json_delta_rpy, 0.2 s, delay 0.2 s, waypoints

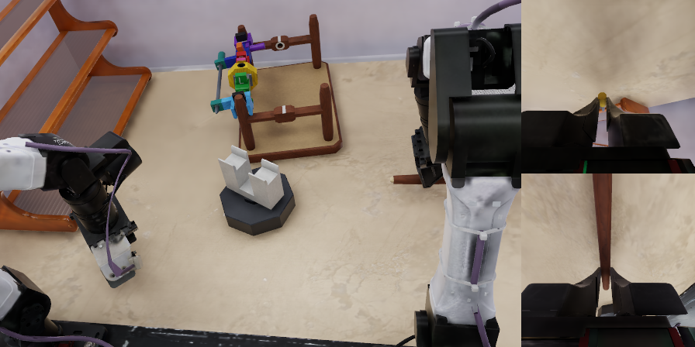R 331 -310 47, 0 -25 -97, -100 -3 0, 18. L 207 255 45, 13 13 -98, -65 76 1, 14. Camera -250 -196 701, 65 21 -73, 14 -98 -16

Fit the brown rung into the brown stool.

{"right": {"position": {"x": 2.1, "y": 6.6, "z": 14.4}, "rotation": {"roll": 5.0, "pitch": -5.4, "yaw": 4.9}, "grip": 0.03}, "left": {"position": {"x": 28.5, "y": -13.7, "z": 19.6}, "rotation": {"roll": -3.4, "pitch": -5.0, "yaw": 6.4}, "grip": 0.00}}
